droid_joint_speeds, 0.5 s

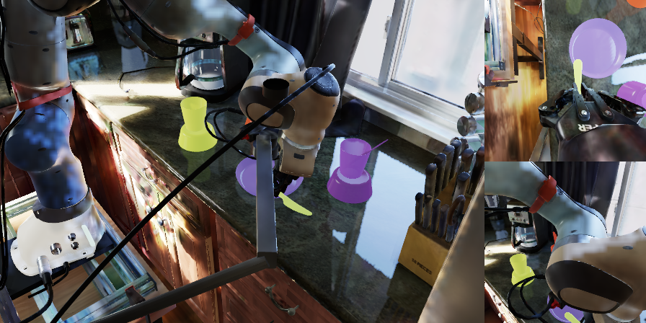R joints -29 9 -15 -124 20 122 34, 400 -313 80, 3 30 -95, 100 -2 2, 16. Camera -147 -859 746, 50 62 -60, 78 -62 0

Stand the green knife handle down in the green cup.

[0.13, -0.15, 0.11, -0.08, -0.08, 0.25, 0.09, 1.00]
